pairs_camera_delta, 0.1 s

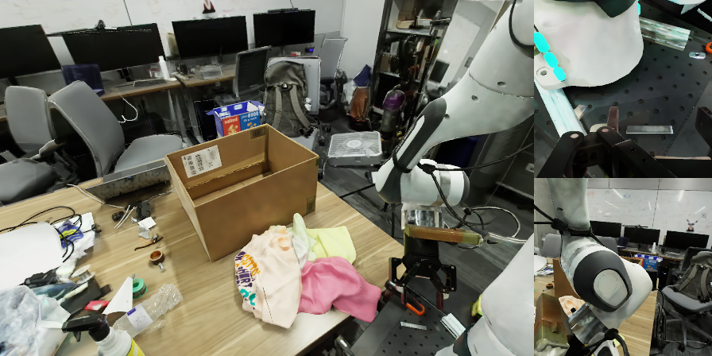R 361 297 610, -12 96 -24, -98 -7 20, 69. Camera 754, -6 -81 -58

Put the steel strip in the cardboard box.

position x=+0 y=+30 z=+17 rotation rx=-0.6 ry=+0.4 rz=+0.4 grip=+1
